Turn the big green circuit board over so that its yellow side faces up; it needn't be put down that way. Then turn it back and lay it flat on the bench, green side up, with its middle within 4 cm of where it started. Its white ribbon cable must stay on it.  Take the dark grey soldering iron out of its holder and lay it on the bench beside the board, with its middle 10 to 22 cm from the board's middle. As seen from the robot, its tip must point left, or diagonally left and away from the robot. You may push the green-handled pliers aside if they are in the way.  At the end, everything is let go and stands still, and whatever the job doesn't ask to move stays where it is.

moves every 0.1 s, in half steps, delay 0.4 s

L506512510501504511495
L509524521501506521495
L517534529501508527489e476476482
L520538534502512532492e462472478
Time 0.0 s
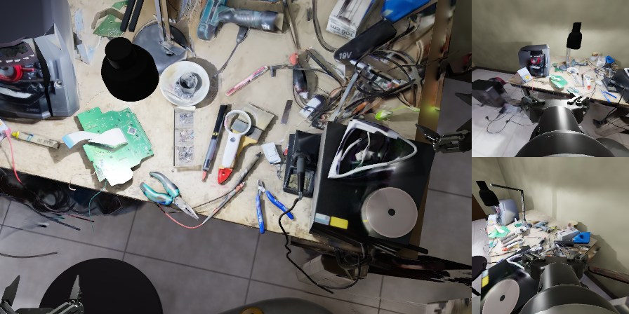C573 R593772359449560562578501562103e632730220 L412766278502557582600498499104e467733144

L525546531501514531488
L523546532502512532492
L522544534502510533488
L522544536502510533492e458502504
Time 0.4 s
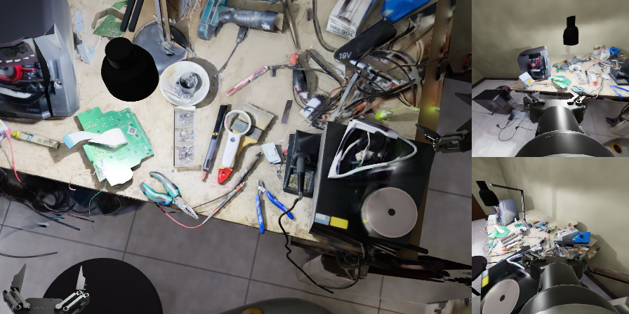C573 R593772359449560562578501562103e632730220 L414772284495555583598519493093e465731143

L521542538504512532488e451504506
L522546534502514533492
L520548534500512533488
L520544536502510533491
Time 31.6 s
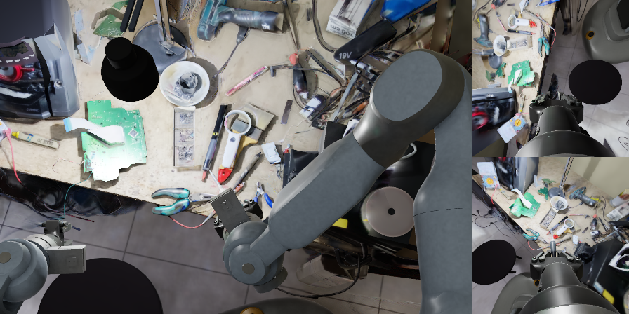C573 R492798315484590540582490556018e563675328 L412801303500595532503532405028e383703195

R466496520503482505490e529518501
R444500517500470508490
R461498517500482506490
R465496524503484505490
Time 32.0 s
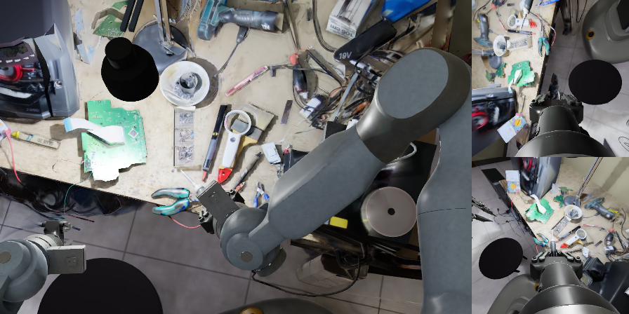C573 R484797318474589537573493567018e565675328 L412801303500595532503532405028e383703195

R443498521502470509490e513508499
R464496522502482507490e516512500
R466500522500484506490
R442498517500470508490
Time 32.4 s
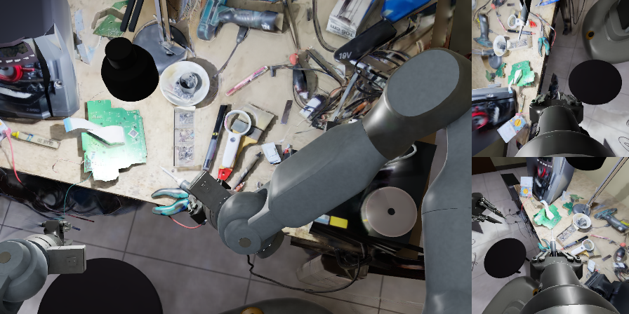C573 R474798320464588531561497579018e567676328 L412801303500595532503532405028e383703195

R466498522501482504490
R465498526503482505490e506514500
R445500521502470509490e502522500
R443512529500470510490
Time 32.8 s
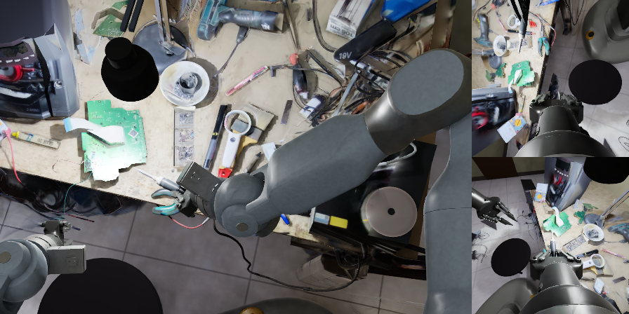C573 R463797324453585523544500590018e568677328 L412801303500595532503532405028e383703195

R450524529498468508490
R463546526495468505490
R470560528495470505490e481560495
R488542524497484503490e499552496
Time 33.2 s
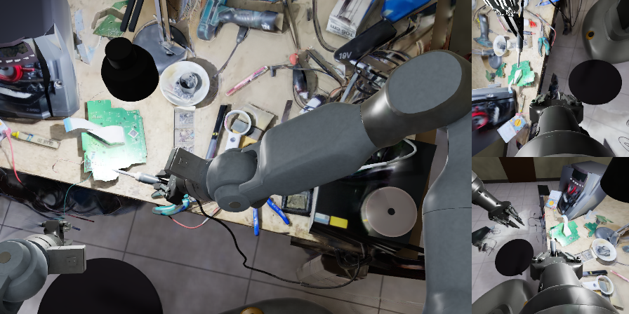C573 R453797327444582514525501597018e567679328 L412801303500595532503532405028e383703195

R494542517496490501490
R490542508495484503490
R493548511495486503490e486550490
R499542512496488501490e494550490
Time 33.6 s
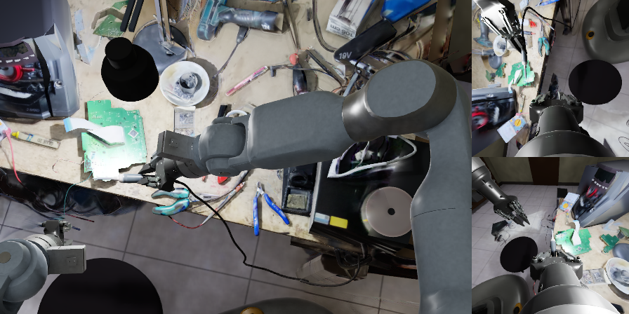C573 R447806330440580498505506600018e562686327 L412801303500595532503532405028e383703195

R498522510
R496516509498496500490
R493516502498494501490
R497520503498494501490e498532491
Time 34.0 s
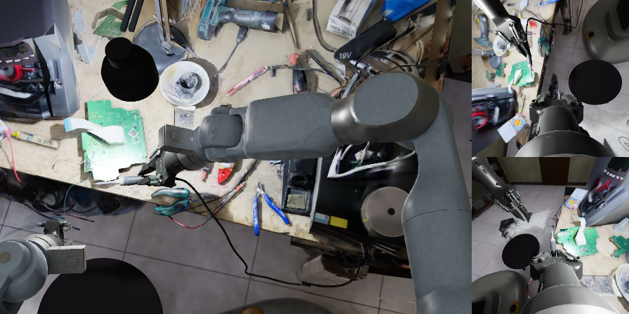C573 R445814331439578488492510599018e560693326 L412801303500595532503532405028e383703195

R501520502e504534493
R499516506498498501490
R499516504498494501490
R497516505
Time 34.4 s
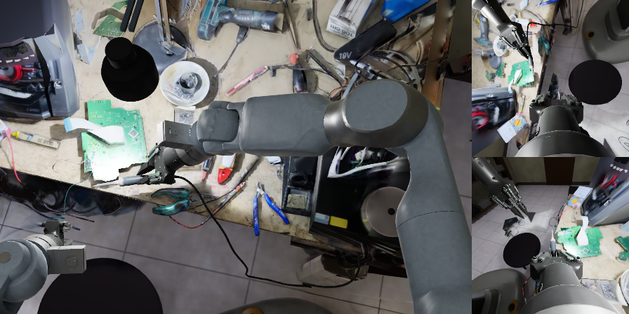C573 R444817331439578484487511599018e558698325 L412801303500595532503532405028e383703195

R499514504500498500490
R502508500e505518495
Re507514496
hold
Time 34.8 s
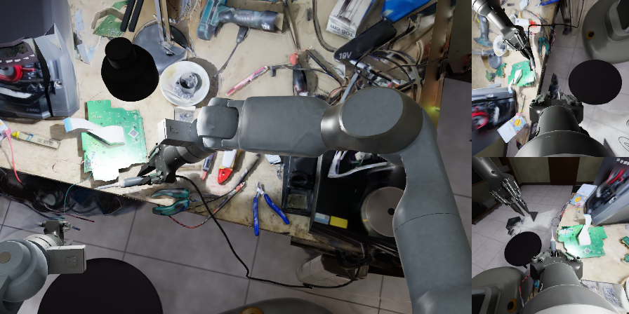C573 R444820332439577481485512598018e557702324 L412801303500595532503532405028e383703195

hold
hold
hold
hold
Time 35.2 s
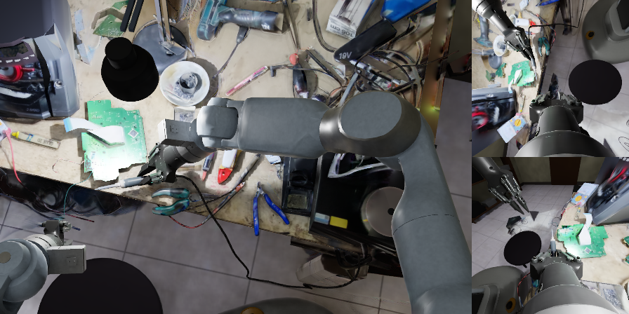C573 R444821332439577480484512598018e557704323 L412801303500595532503532405028e383703195

R500514498
R501526496
R500524494
R500520494
R499518498e502528490
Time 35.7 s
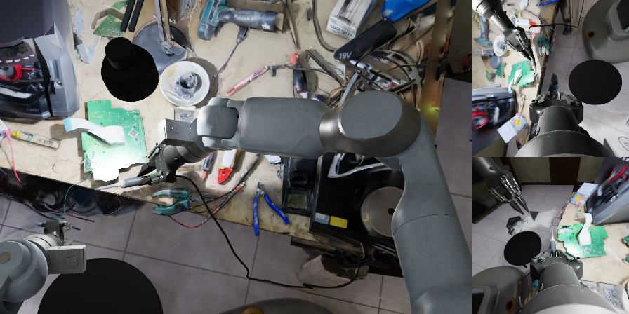C573 R444822332439577481484512598018e557705323 L412801303500595532503532405028e383703195

R499518496e505530489
R499512498
R500510502
R500512502
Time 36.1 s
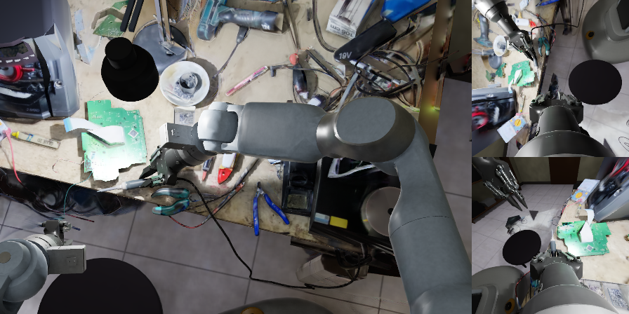C573 R444827331440577481483512598018e556708322 L412801303500595532503532405028e383703195

R499512498
R499508498e502516492
R499504498e503514495
hold
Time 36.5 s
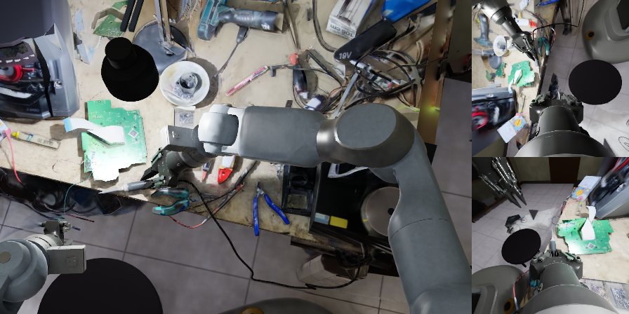C573 R444829332439577481484512598018e556712320 L412801303500595532503532405028e383703195

hold
hold
hold
hold
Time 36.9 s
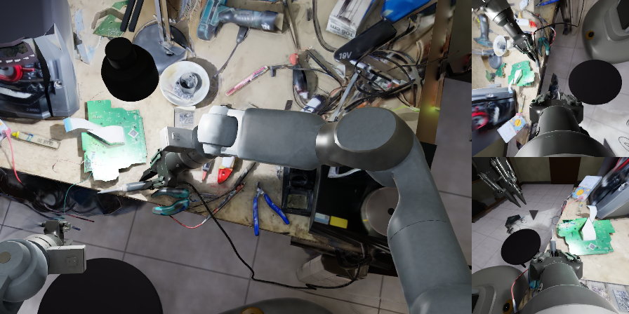C573 R443830331439577481484512598018e556714320 L412801303500595532503532405028e383703195

hold
hold
R502502499500500500514
R502502499500500500508
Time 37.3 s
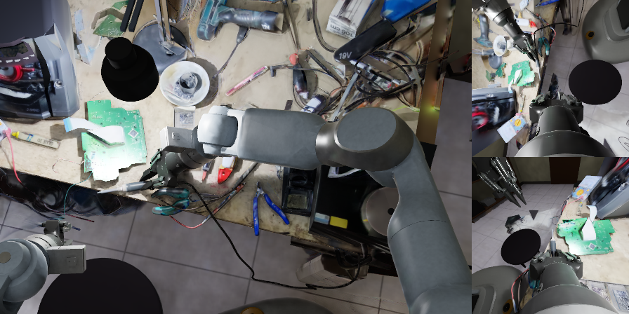C573 R443830331439577481484512598018e556714320 L412801303500595532503532405028e383703195

R500500500500500500505
hold
hold
hold
